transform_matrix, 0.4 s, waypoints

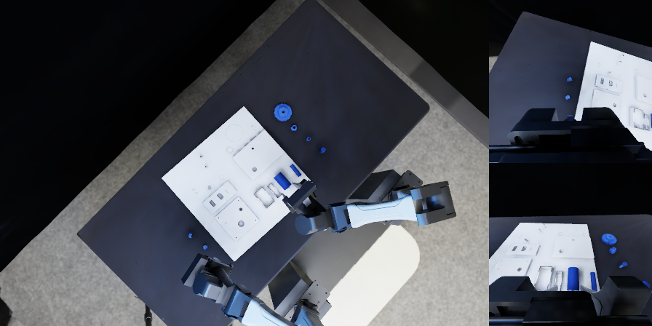R 303 -17 78, 84 -7 -53, -9 -100 -1, 46. L 333 313 108, 58 -3 -81, 14 -98 14, 10. Camera 402 99 1428, 5 -6 -100, -75 -66 0
right matrix: 0.532 -0.091 0.842 0.303 -0.056 -0.996 -0.072 -0.017 0.845 -0.009 -0.535 0.078; gripper: 0.046
left matrix: 0.801 0.136 0.582 0.333 0.191 -0.981 -0.034 0.313 0.567 0.139 -0.812 0.108; gripper: 0.010

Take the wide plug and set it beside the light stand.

right matrix: 0.506 -0.129 0.853 0.306 -0.051 -0.991 -0.120 -0.023 0.861 0.017 -0.508 0.066
left matrix: 0.826 0.141 0.545 0.320 0.120 -0.990 0.075 0.334 0.550 0.003 -0.835 0.053; gripper: 0.000
